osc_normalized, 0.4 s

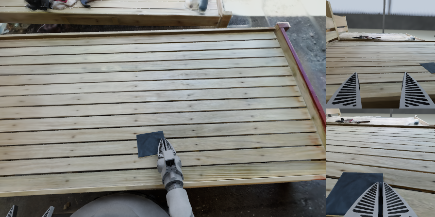R 594 -220 20, 77 15 -62, 19 -98 0, 8. L 341 244 161, 93 -3 -36, -3 -100 2, 119. Camera 477 -211 790, 36 -1 -93, -1 -100 1

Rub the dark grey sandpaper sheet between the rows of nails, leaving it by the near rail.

[0.003, 0.001, 0.005, 0.004, 0.000, -0.002, 1.00, 0.000, 0.000, 0.000, 0.000, 0.000, 0.000, -0.98]
